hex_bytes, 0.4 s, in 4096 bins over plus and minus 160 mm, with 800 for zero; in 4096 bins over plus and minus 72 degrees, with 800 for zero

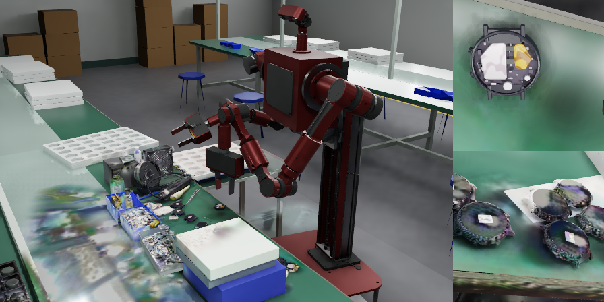R -231 751 2236, -89 37 -28, -40 -31 86, 92. L -6 780 1726, 1 100 0, 72 -1 -70, 59. Camera 860, 0 34 94, 100 0 0

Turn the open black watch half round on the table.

80080080080080080001380B8018108058018025A2
